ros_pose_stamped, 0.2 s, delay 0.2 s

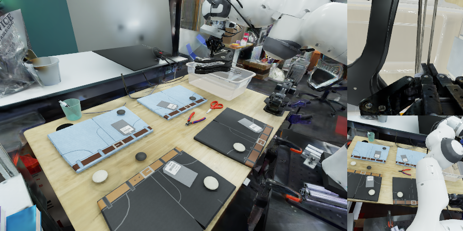R 686 -447 222, 10 -17 -98, 98 -15 12, 5. Camera 308 608 481, 42 -71 -56, -83 -55 7
pose: {position: {x: 0.6863, y: -0.4471, z: 0.2223}, orientation: {x: 0.759, y: 0.644, z: -0.017, w: 0.095}}
gripper: {position: 0.0047}

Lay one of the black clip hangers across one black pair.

pose: {position: {x: 0.6642, y: -0.3614, z: 0.2310}, orientation: {x: 0.756, y: 0.649, z: -0.015, w: 0.085}}
gripper: {position: 0.0000}
